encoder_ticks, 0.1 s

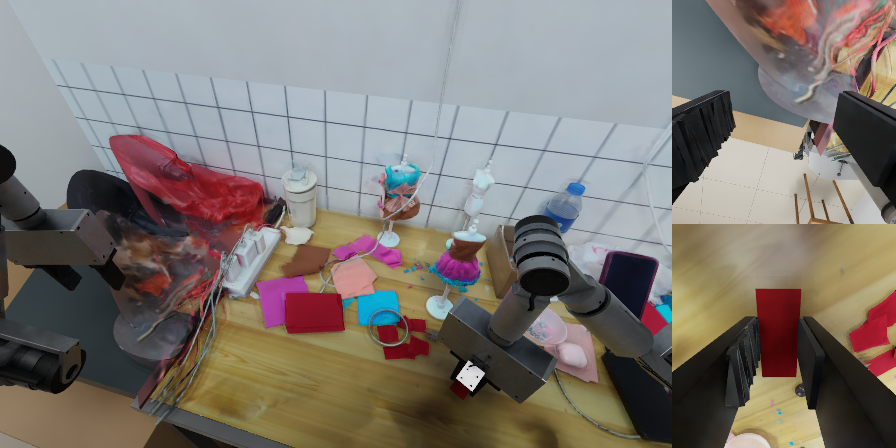R joints 141 -72 -113 -110 55 126 -64, 352 -234 61, 0 1 -100, 71 70 0, 26. L joints 38 83 -99 -111 -24 148 -33, 481 440 170, 8 0 -100, 1 -100 0, 72. Base. Camera 128 2 648, 73 0 -69, 0 -100 1
3649,1229,768,795,2673,3480,1320,26,2483,2992,926,783,1777,3734,1676,72,0,0,2048

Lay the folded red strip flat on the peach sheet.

3652,1213,784,821,2645,3457,1363,23,2483,2992,926,783,1777,3734,1676,72,0,0,2048
